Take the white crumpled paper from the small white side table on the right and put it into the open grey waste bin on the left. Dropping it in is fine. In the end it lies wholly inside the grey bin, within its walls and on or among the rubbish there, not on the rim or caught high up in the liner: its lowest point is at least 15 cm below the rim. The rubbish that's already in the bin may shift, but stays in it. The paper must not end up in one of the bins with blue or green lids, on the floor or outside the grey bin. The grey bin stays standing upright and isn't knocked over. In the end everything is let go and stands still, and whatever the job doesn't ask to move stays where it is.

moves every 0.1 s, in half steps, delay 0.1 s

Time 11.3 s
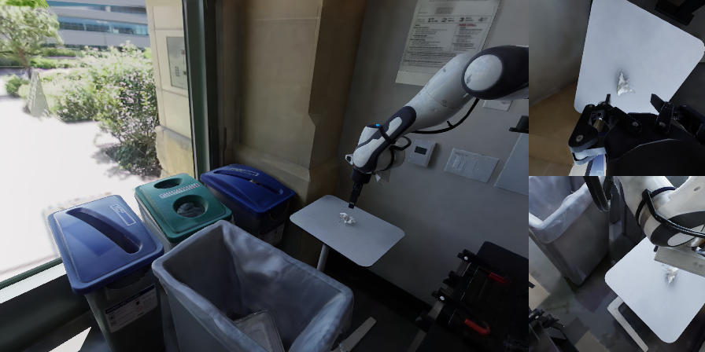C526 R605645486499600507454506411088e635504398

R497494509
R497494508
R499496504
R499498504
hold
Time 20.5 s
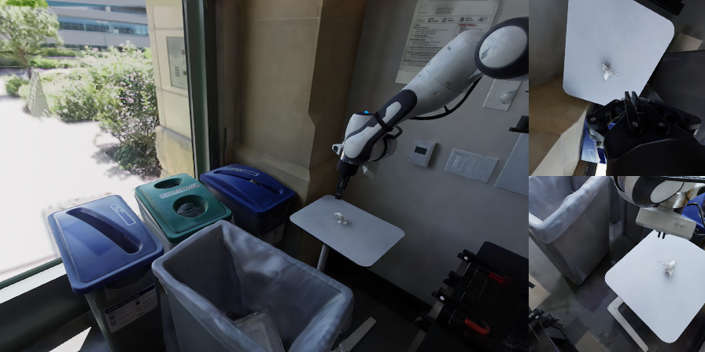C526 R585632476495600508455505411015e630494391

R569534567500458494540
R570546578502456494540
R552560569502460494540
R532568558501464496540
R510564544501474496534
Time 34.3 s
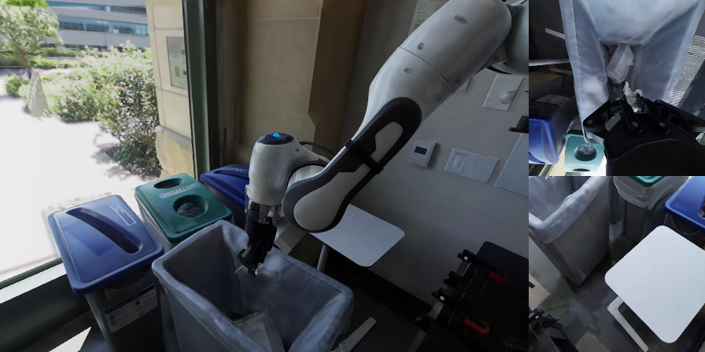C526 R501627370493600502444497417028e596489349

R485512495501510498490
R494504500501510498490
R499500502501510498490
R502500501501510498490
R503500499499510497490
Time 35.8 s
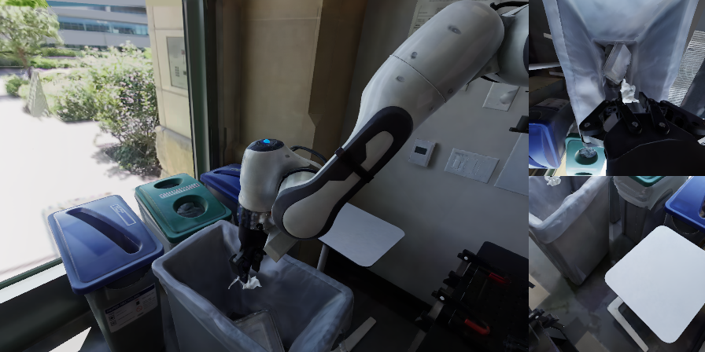C526 R498629368494600502440498420048e593493347

R500500500500500500536
R500500500500500500527
R500500500500500500519
R500500500500500500510
hold
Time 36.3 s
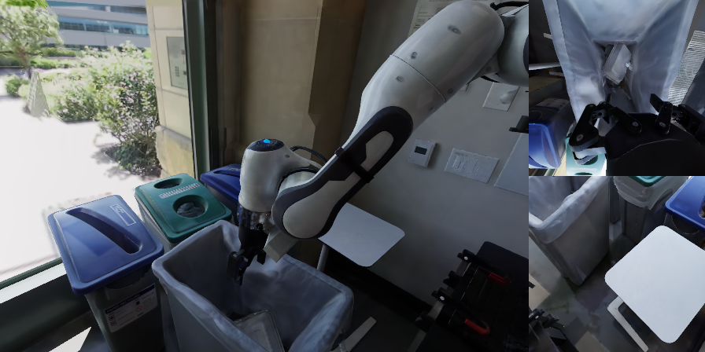C526 R498629368494600502440498420087e593493347

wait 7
R502476501
R503452499
R507406498
R512364496
R517352493
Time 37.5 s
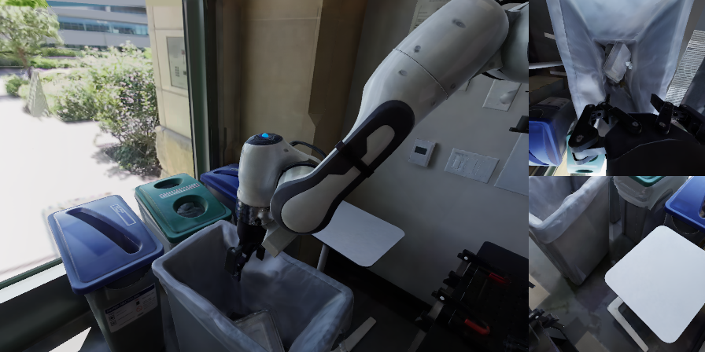C526 R497624369494600502440498420088e594490347

R525356490
R531402485
R533448486
R530482487
R527498489
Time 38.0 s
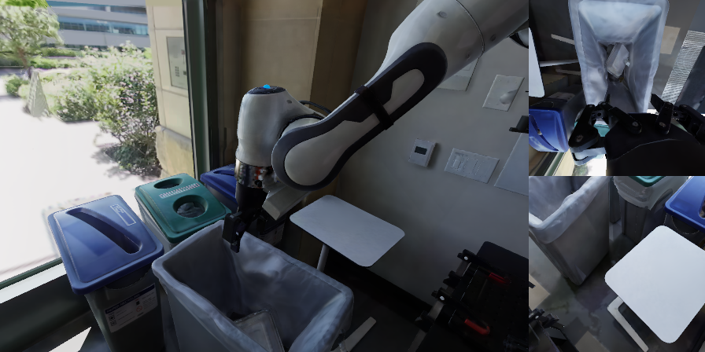C526 R497604369494600503440499420088e601480344

R523500489
R518496492
R513492494
R510488497
R504490499
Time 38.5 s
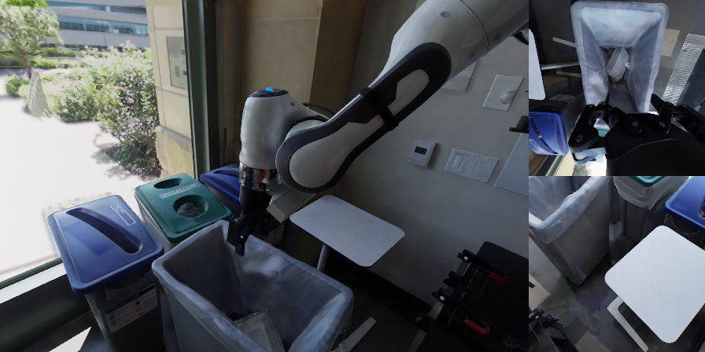C526 R500605368496600502440499420088e602479344

R502494501
hold
R496504501
R496506501
R495504502
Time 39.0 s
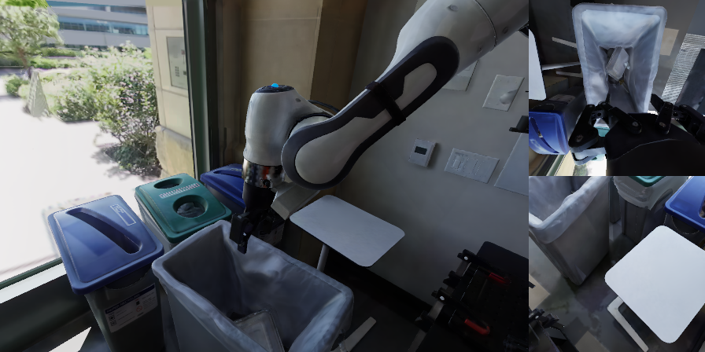C526 R501603368495600502440498420088e604478344

R495504502
R495504502
R495504502
R495504502
R495504502
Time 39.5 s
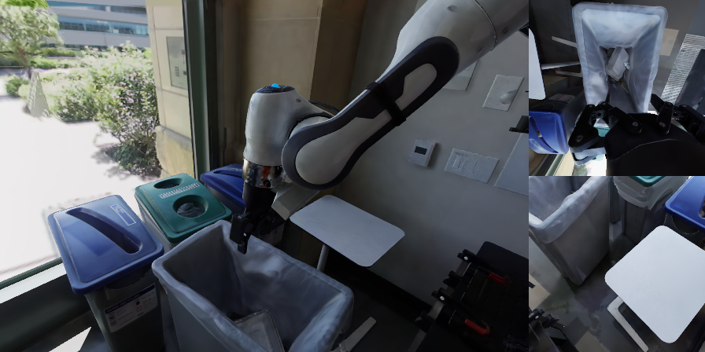C526 R501604368494600501440498420088e604478344

R495504502
R496504501
R496504501
R496502501
R496500501
R496500501
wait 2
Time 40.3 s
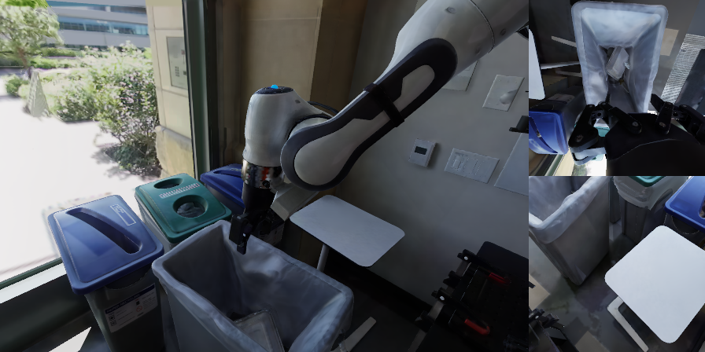C526 R500604368494600501440498420088e603478345

hold
hold
hold
hold
hold
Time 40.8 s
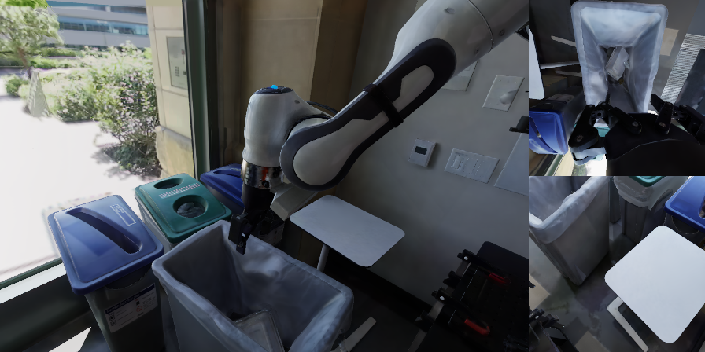C526 R500604368494600501440498420088e603478345

hold
hold
hold
hold
hold
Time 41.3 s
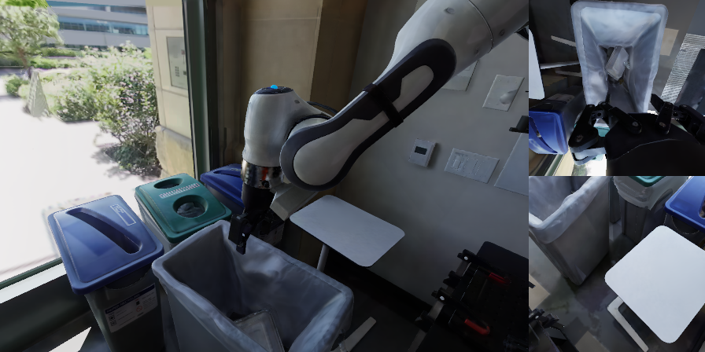C526 R500604368494600501440498420088e603478345

hold
hold
hold
hold
hold
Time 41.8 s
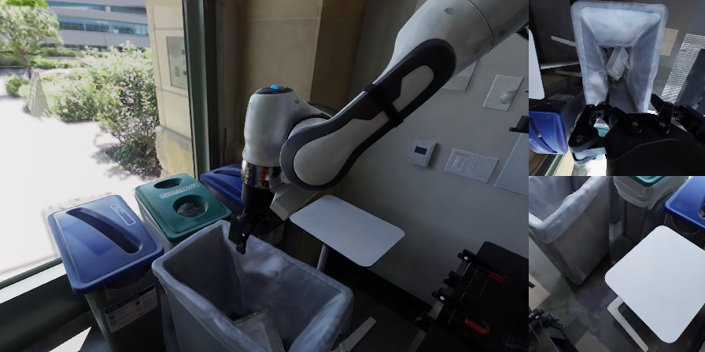C526 R500604368494600501440498420088e603478345

done
